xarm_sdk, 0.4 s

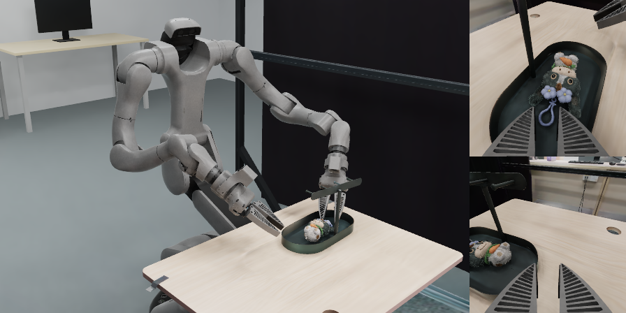R 341 -110 87, 73 38 -57, 47 -88 0, 34. L 330 155 27, 39 -59 -71, -83 -55 1, 36. Base. Camera 1350 -1152 849, -71 61 -34, 65 76 0
right.set_servo_cartesian([340.8, -109.8, 86.7, 179.7, -55.3, 28.2])
right.set_gripper_position(244)
left.set_servo_cartesian([330.0, 154.6, 26.8, 179.4, -44.7, -55.9])
left.set_gripper_position(254)
base.move(0.0, 0.0, 0.0)

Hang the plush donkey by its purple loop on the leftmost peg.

right.set_servo_cartesian([340.9, -109.5, 86.8, 179.7, -55.3, 28.3])
right.set_gripper_position(253)
left.set_servo_cartesian([331.0, 154.4, 21.7, 179.5, -44.8, -56.0])
left.set_gripper_position(267)
base.move(-0.2, 0.2, 0.0)
